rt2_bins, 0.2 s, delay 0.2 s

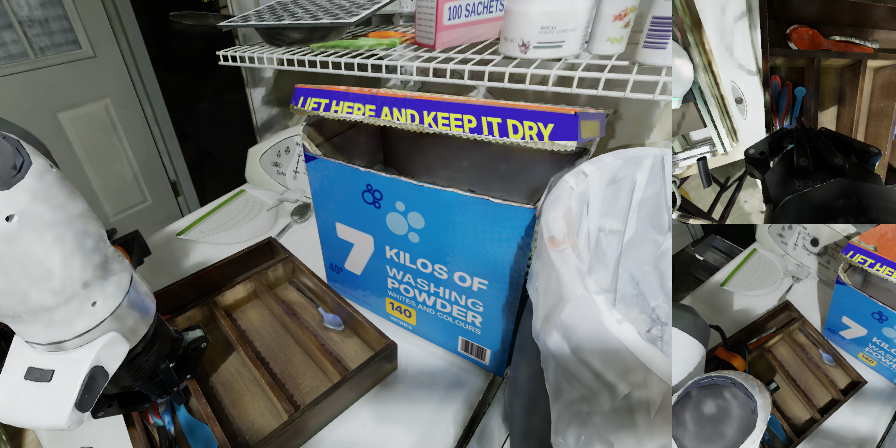R 261 -172 25, 15 16 -98, 97 -23 11, 0. Camera 202 -516 433, 60 56 -56, 63 -77 -9

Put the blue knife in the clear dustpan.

0 128 128 128 128 128 128 255
